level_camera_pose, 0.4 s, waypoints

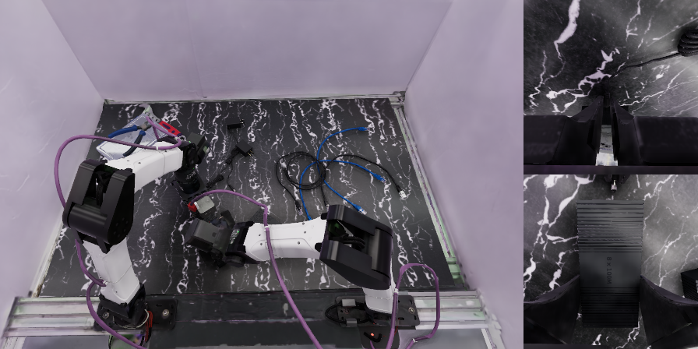R -122 821 293, -35 78 52, 82 -1 58, 65. L -187 825 396, -2 100 -4, 85 4 52, 7. Camera 843, 0 84 53, 100 0 0
R469705323465578552582499558065 L453706349498600496585504552007

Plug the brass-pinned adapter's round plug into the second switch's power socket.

R474711321471583548581494558040 L453704349499600499582501557000
